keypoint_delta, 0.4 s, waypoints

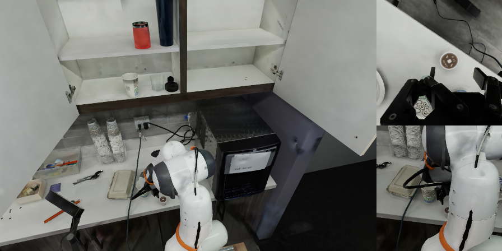R -160 1115 778, 0 100 1, -71 1 -70, 72. Camera 1235, 0 60 80, 100 0 0

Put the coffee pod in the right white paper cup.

R500569502503500503496501497
